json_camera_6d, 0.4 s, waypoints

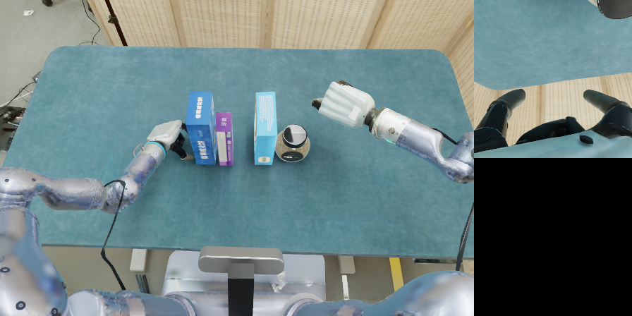R 250 -129 801, 23 -18 96, -94 -31 17, 67, tips 3 89 122, -9 146 136, -17 81 89, -32 82 77, -48 76 69. L -135 -30 950, 72 33 61, -2 -87 49, 48, tips 12 89 123, 30 133 142, 39 79 103, 47 79 80, 66 76 77. Camera 849, -1 -46 -89
{"right": {"position": [0.250, -0.129, 0.801], "rotation": [-0.261, 0.935, 0.240, -0.936, -0.306, 0.172], "gripper": 0.067, "thumb": [0.003, 0.089, 0.122], "index": [-0.009, 0.146, 0.136], "middle": [-0.017, 0.081, 0.089], "ring": [-0.032, 0.082, 0.077], "little": [-0.048, 0.076, 0.069]}, "left": {"position": [-0.135, -0.030, 0.950], "rotation": [-0.697, 0.362, 0.619, -0.017, -0.871, 0.491], "gripper": 0.048, "thumb": [0.012, 0.089, 0.123], "index": [0.030, 0.133, 0.142], "middle": [0.039, 0.079, 0.103], "ring": [0.047, 0.079, 0.080], "little": [0.066, 0.076, 0.077]}}

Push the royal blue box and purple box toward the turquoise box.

{"right": {"position": [0.249, -0.129, 0.801], "rotation": [-0.261, 0.935, 0.240, -0.936, -0.306, 0.173], "gripper": 0.074, "thumb": [0.003, 0.090, 0.122], "index": [-0.009, 0.146, 0.136], "middle": [-0.017, 0.081, 0.089], "ring": [-0.032, 0.082, 0.077], "little": [-0.048, 0.076, 0.069]}, "left": {"position": [-0.107, -0.029, 0.951], "rotation": [-0.697, 0.363, 0.619, -0.017, -0.871, 0.491], "gripper": 0.045, "thumb": [0.012, 0.089, 0.123], "index": [0.030, 0.133, 0.142], "middle": [0.039, 0.079, 0.103], "ring": [0.047, 0.079, 0.080], "little": [0.066, 0.076, 0.077]}}
